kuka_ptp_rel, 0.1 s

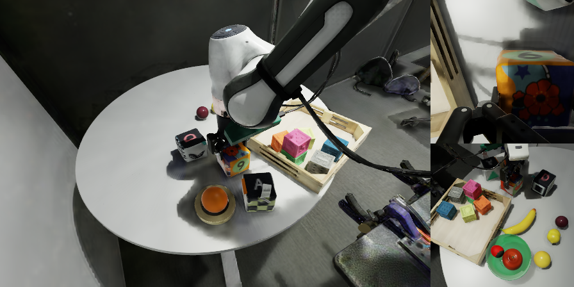R joints 27 36 4 -108 -5 145 34, 540 328 67, 0 0 -100, -2 100 0, 79. Camera 164 528 547, 65 -25 -72, -44 -89 -9

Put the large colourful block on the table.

GRIP(88.2)
